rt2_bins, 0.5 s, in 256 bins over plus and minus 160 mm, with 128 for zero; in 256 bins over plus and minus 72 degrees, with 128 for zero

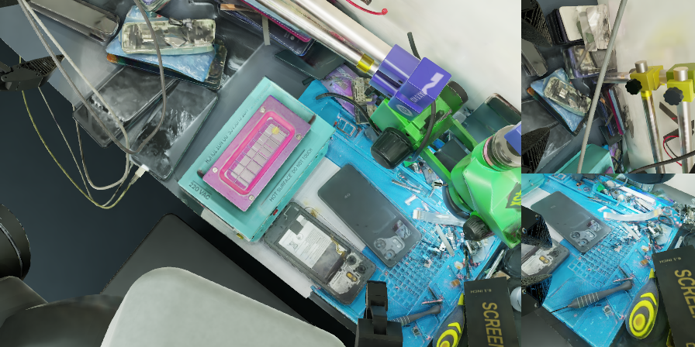R 256 -125 58, 45 22 -87, -71 -50 -49, 33. L 268 450 186, 76 -30 -58, -37 -93 0, 92. Camera 172 15 1073, 12 10 -99, 62 -79 0

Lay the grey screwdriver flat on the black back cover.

0 124 89 124 81 120 150 192 128 128 128 128 128 128 0
